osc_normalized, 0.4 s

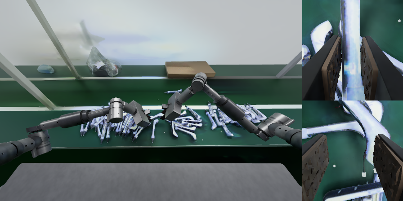R 468 -78 148, 10 41 -91, 97 -26 0, 37. L 468 13 106, 25 -49 -84, -91 -41 -3, 15. Base. Camera 84 1 695, 69 0 -73, 0 -100 0

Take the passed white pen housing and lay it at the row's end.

[-0.038, -0.118, -0.058, -0.001, -0.005, -0.423, -0.06, -0.077, 0.037, -0.067, -0.053, -0.046, 0.421, 0.75, 0.000, 0.000, 0.000]
